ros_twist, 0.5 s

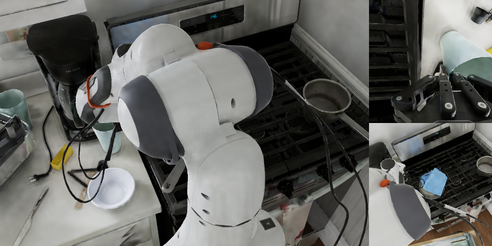R 540 155 114, 27 19 -94, -27 96 12, 5. Camera -243 115 969, 64 -14 -76, -22 -98 -1

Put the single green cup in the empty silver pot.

twist: {linear: {x: 0.014, y: -0.069, z: 0.101}, angular: {x: 0.00, y: 0.00, z: 0.00}}
gripper: {position: 0.000}
